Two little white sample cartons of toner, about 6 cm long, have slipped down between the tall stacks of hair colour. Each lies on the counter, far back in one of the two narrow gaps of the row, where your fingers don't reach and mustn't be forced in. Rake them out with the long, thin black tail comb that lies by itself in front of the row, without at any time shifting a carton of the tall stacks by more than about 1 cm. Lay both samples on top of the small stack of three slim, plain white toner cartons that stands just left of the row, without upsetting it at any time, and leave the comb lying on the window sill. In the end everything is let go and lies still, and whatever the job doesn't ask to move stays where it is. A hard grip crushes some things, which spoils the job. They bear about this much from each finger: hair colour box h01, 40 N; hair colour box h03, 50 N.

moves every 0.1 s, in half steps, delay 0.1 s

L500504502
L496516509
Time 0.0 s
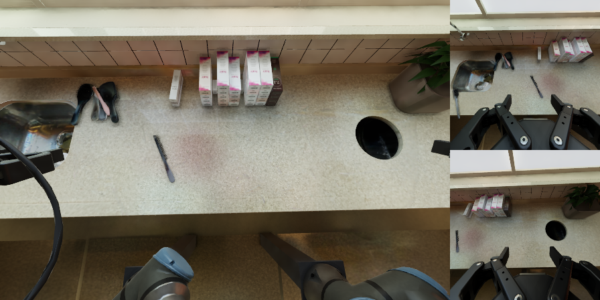C574 R602579272498586552600502501088 L418583270500587549600499501088

L492536519498496500500
L490556531496494499500
L491576539494492499500
L495592546494492499500
L501608547494490501500
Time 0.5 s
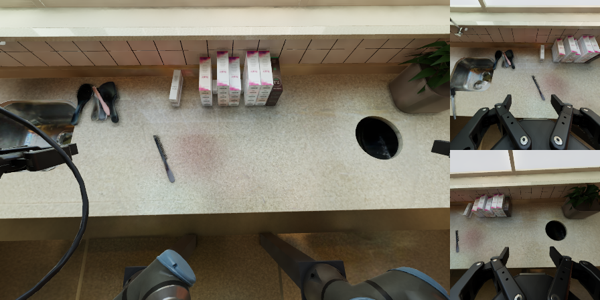C574 R602579272498586552600502501088 L416594275499588547600499505088

L511620549496488501500
L520632545496486501500
L533640541498486502500
L543642531498484502500
L554644518500484502500
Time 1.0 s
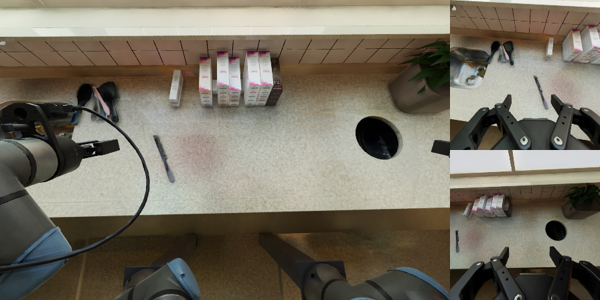C574 R602579272498586552600502501088 L420622286493590544599500515088

L560640505500484502500
L567636490502484502500
L569626479504484503500
L568616464506484503500
L566602456506486503500
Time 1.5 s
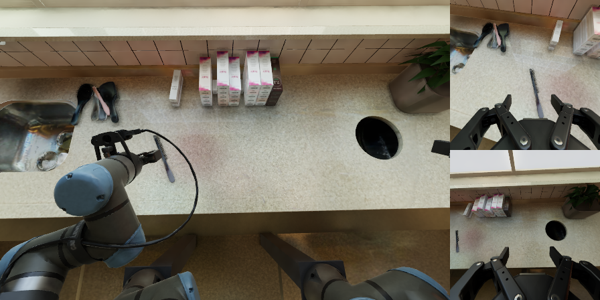C574 R602579272498586552600502501088 L434652285486589544596502528088

L559588448506486501500
L553574445506488501500
L543560445508488500500
L536546448506490501500
L527534454506492499500
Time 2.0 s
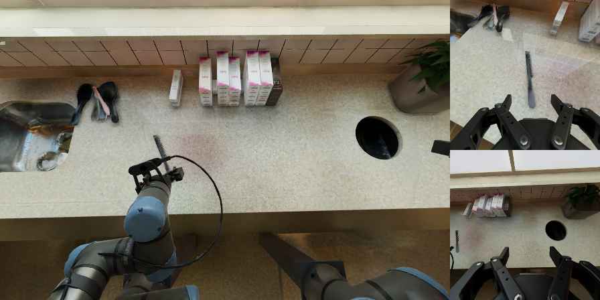C574 R602579272498586552600502501088 L446670273480586547593501537088

L521524465504496501500
L512516478
L506506491
hold
hold
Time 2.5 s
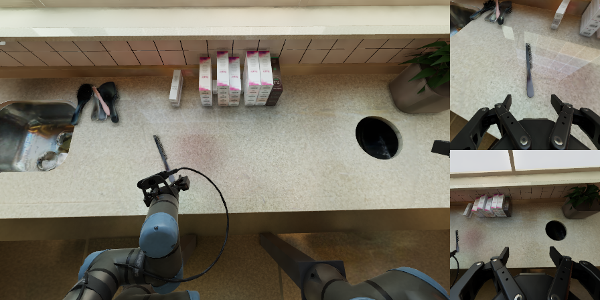C574 R602579272498586552600502501088 L449674268479585549592500540088

hold
hold
L500506502500498500468
L499510506500498500468
L496520511500500500469
L495524517500500500486
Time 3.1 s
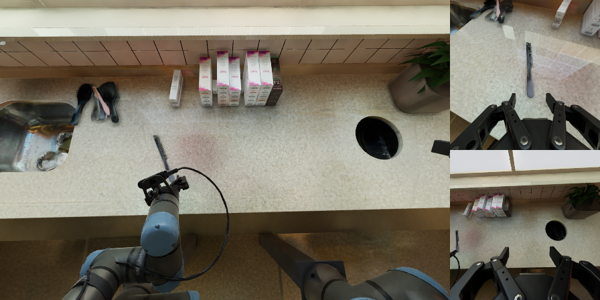C574 R602579272498586552600502501088 L449676268478585548591500541063

L495518513
L495518513
L495518513
L496518511
L496516511
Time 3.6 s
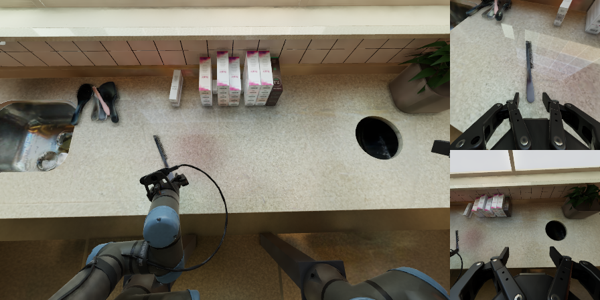C574 R602579272498586552600502501088 L448680271478585548591500541056

L496518511
L496520511
L498516508
L499510504
L499508504
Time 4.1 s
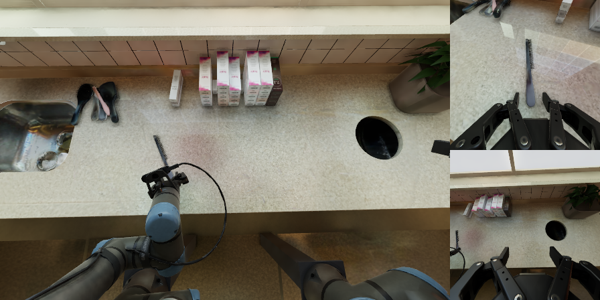C574 R602579272498586552600502501088 L448684273478585548591500541056

L500504502500500500460
L500504502500500500460
L500502502500500500460
L500500502500500500463
L500498500500500500478
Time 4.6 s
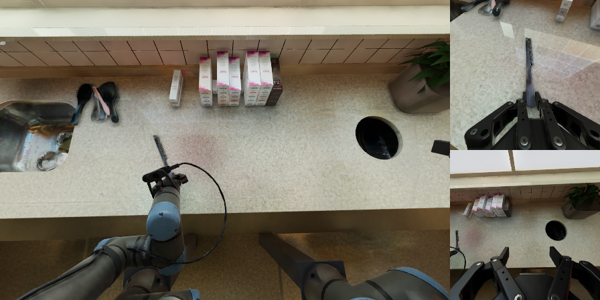C574 R602579272498586552600502501088 L448685273478585548591500541020

L500500500500500500484
L500496500500500500484
L500494500500500500484
L500484500
L500476502
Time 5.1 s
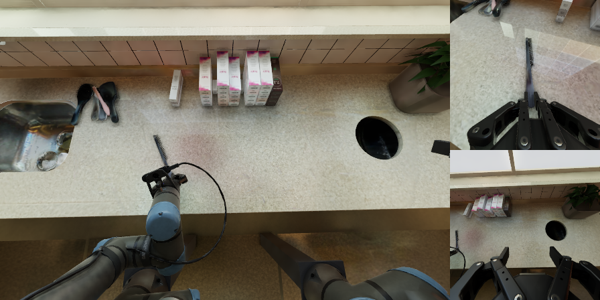C574 R602579272498586552600502501088 L448684273478585548591500541017

L500468502
L500468500
L500470500
L500470500
L500478502
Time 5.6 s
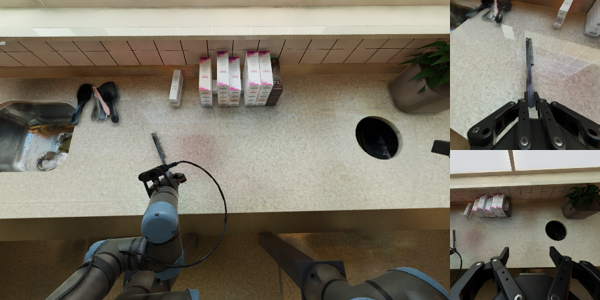C574 R602579272498586552600502501088 L448678273478585548591500541017

L500484502
L500494500
L500496500
hold
hold
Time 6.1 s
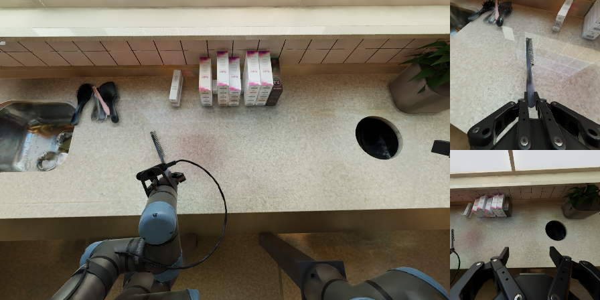C574 R602579272498586552600502501088 L448675273478585548591500541017

hold
L501498504
L507494518499500494490
L514486535496498489490
L523478551493496482490
L527466560490494478490
L533452563490494476490
L535438564489492473490
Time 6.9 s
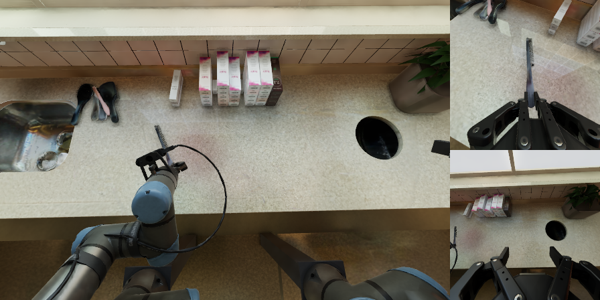C574 R602579272498586552600502501088 L452670284489590542589490544017

L536428556489490473490
L536420546487490473490
L532418535488490475490
L530424526490492480490
L523440517493494484490
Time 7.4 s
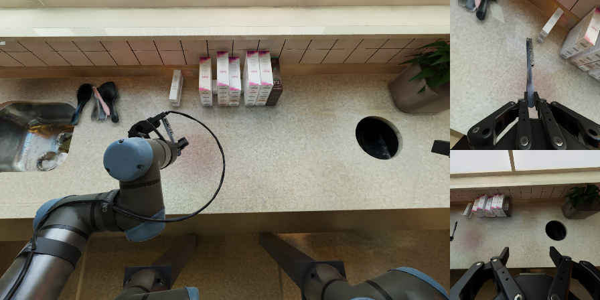C574 R602579272498586552600502501088 L460655293503594534584479551017

L515460509496496491490
L506482503
L500494500
hold
hold
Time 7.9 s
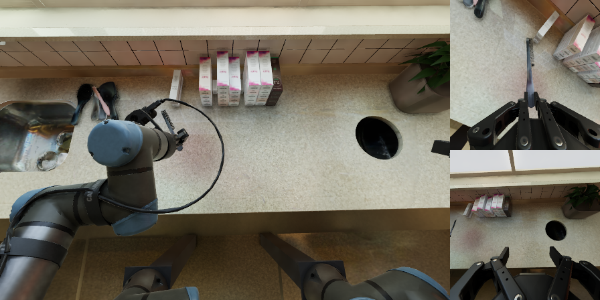C574 R602579272498586552600502501088 L462648295507595532581476553017

hold
L507500505497498495490
L522498523489492484490
L544492547480484466490
L566482570471476450490
L579472586461466438490
L587458600452460432490
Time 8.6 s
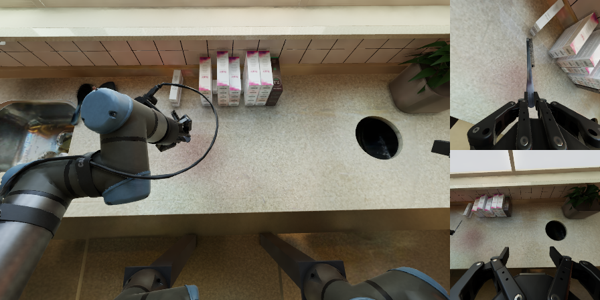C574 R602579272498586552600502501088 L473645305531593518564466568017

L583446611444452428490
L575432618441450428490
L558428623438450431490
L542428620441454438490
L528438611447458447490
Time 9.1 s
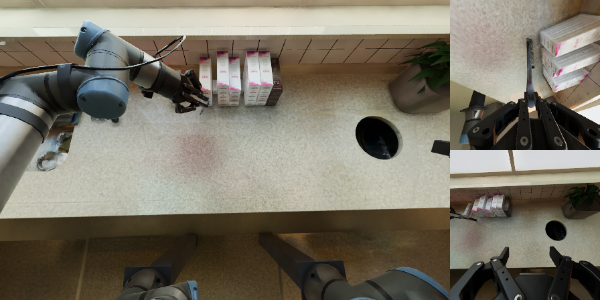C574 R602579272498586552600502501088 L488630331574568500516482597017

L515450590457466459490
L505470560472480474490
L501486529488492488490
L500498508
L500500500
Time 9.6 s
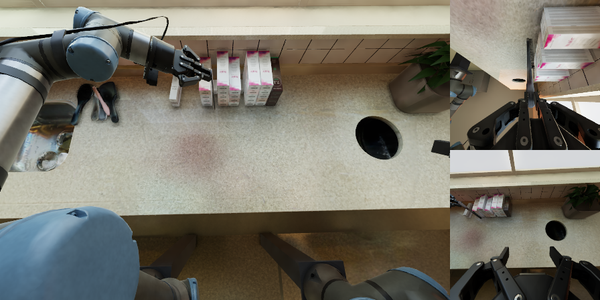C574 R602579272498586552600502501088 L490624343585552500499501600017

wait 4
L499500504502500500490
L500500508506500501490
L501502518510500500490
L501504525514500501490
L500504531518500499490
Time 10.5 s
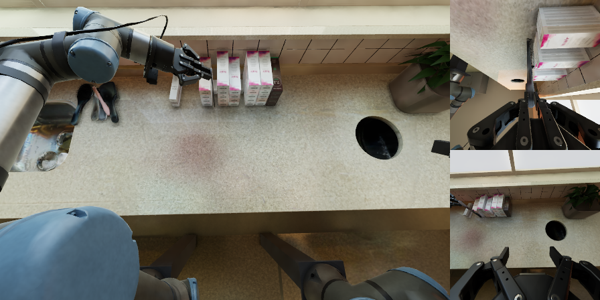C574 R602579272498586552600502501088 L490624346585552504499496600017

L500506533520500502490
L502510533520500500490
L502510533518500499490
L502508521510500500490
L500508520510500500490
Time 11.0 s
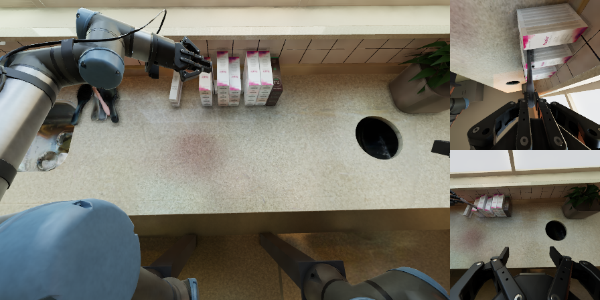C574 R602579272498586552600502501088 L490624353585551511498481598017

L501510525514500501490
L502508523514500501490
L502512521512500500490
L502512523512500500490
L502512521512500500490
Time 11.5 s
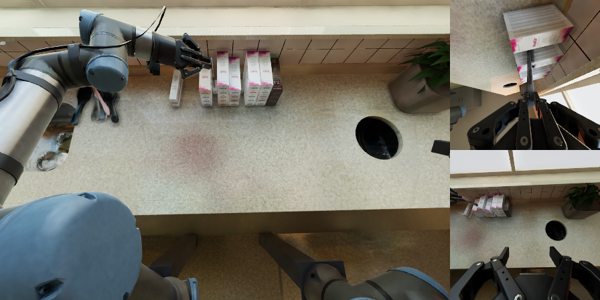C574 R602579272498586552600502501088 L490626358585550517498470596017

L502512521512500500490
L502512523512500500490
L502512523510500500490
L502514523510500500490
L501516525512500500490
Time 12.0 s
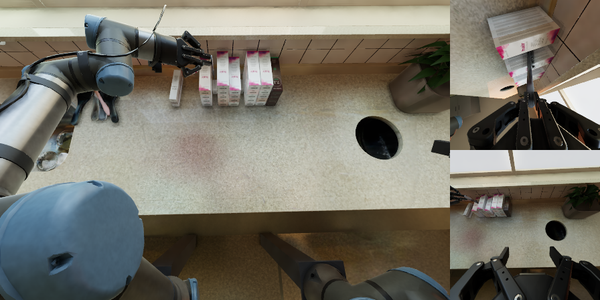C574 R602579272498586552600502501088 L490628363585549521498462593017

L500514520510500500490
L502518513508500500490
L502522509506500499490
L502530509
L501532504
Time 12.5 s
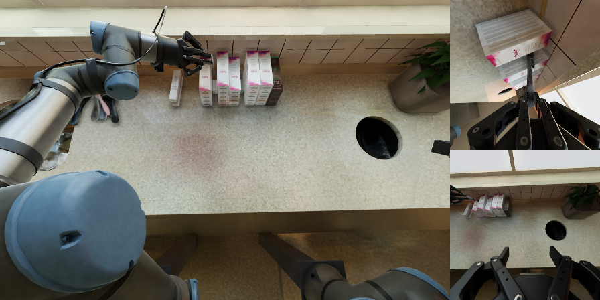C574 R602579272498586552600502501088 L490631367585547525498455589017

L502534500
L502534498
L501528494496500499490
L502520488492500498490
L502508480486500499490
